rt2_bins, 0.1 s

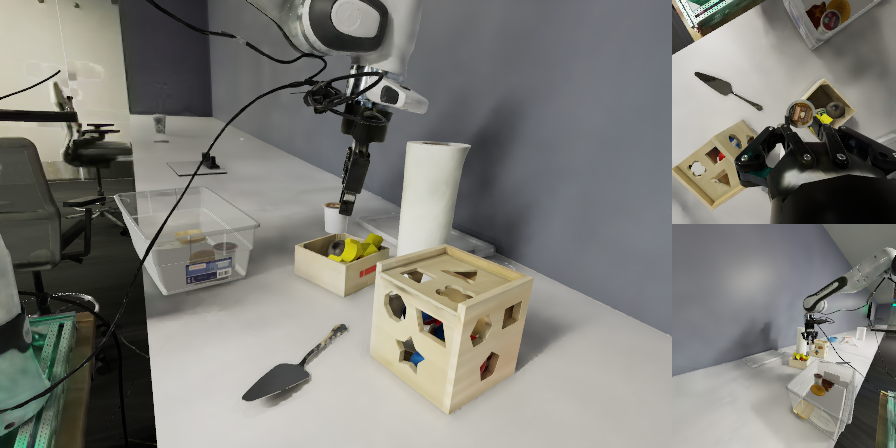R 524 -26 168, -18 5 -98, 42 91 -3, 43. Camera 209 -628 359, 42 85 -31, 90 -43 5

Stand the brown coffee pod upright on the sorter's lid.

0 128 121 130 128 128 127 246
